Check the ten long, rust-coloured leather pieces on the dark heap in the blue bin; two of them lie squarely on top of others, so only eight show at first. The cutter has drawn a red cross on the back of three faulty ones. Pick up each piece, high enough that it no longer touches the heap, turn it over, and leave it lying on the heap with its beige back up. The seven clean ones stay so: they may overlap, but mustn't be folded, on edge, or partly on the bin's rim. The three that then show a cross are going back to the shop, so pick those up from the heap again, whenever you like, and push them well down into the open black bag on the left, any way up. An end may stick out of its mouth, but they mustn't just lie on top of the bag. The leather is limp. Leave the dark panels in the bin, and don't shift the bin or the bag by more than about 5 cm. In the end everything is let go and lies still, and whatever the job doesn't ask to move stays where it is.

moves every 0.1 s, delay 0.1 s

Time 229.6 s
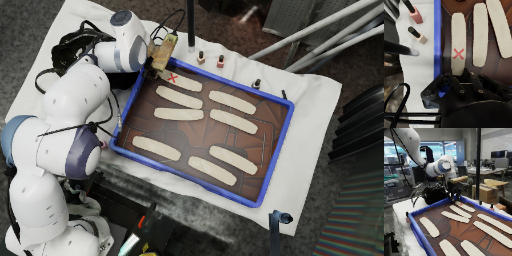C578 R467804369524597491463500407041e419684274

R492432501502500508490
R488416501502499510490
R489431501502499509490
R487430502502498509490
R484432504502498510490
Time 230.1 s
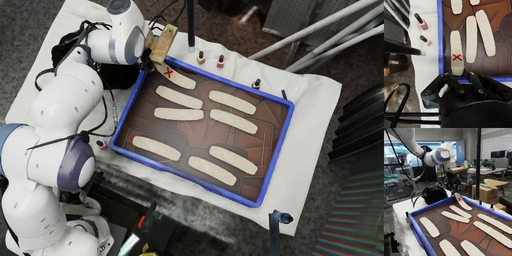C578 R466787369520598493461502408041e418678268

R481426506501497511490
R480426508502497510490
R479429509502497510490
R481441507502497509490
R483451507501497508490
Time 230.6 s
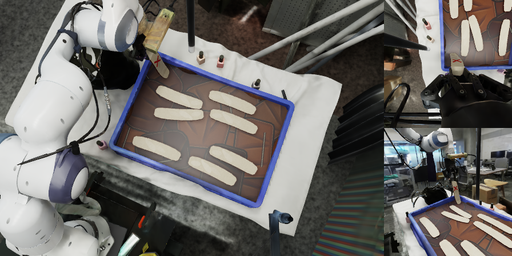C578 R460763371513599497461502408041e417673261

R487464505500497507490
R490472505500497506490
R493480504500497505490
R495484503500497505490
R495486502500497505490
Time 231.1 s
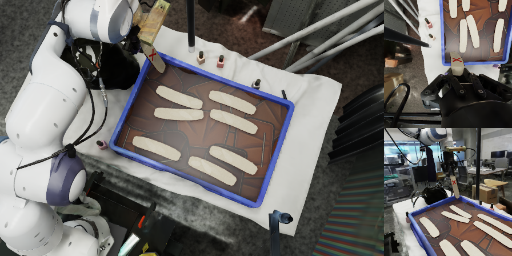C578 R457755372510599497461502408041e416672260

R495487502500497505490
R495487502500497505490
R495487502500497505490
R497488502500497504490
R499492502
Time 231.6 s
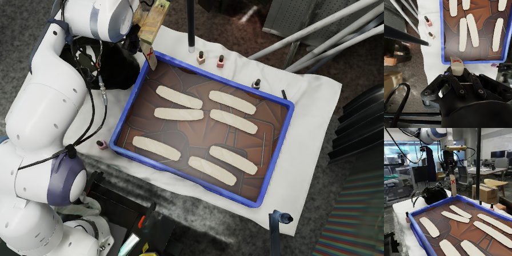C578 R456753372507600497462500408041e416672260

R499497501
hold
R499503501
R500503501
R501503501
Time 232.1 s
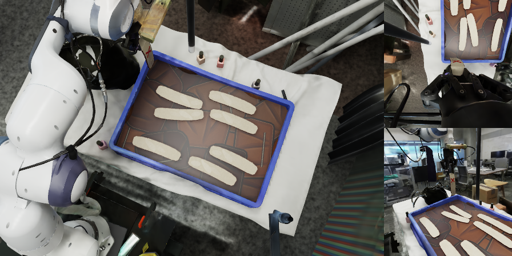C578 R456751372505600498464500407041e417672260

R501503501
R501502501
hold
hold
R501499501
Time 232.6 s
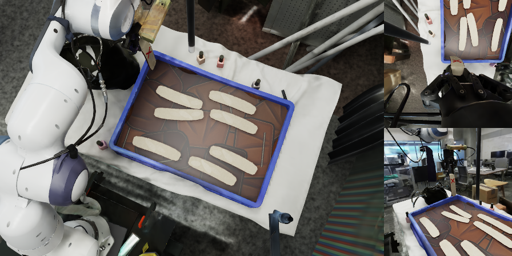C578 R456752372505600497464499407041e417672260

hold
R493486503501501500490
R484472504501501502490
R470457507502501504490
R457446507502501505490
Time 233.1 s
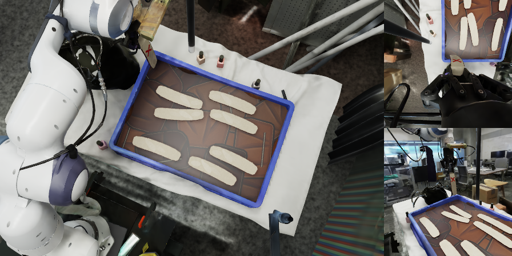C578 R454748374504600498464500407041e417672260

R450453507501501504490
R447465506
R448477505
R449489506
R450495506
